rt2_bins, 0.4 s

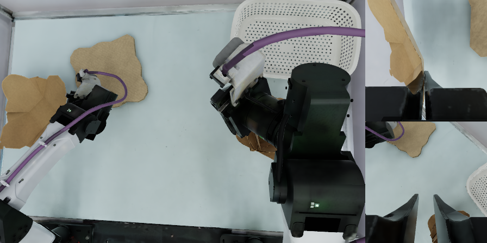R 386 -197 396, 53 67 -51, 74 -66 -10, 23. L 391 269 116, 39 74 -54, -2 -58 -81, 1. Camera 295 -193 872, 10 13 -99, 2 -99 -13

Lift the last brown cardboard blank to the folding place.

0 102 187 86 123 124 169 191 79 60 130 127 127 43 255
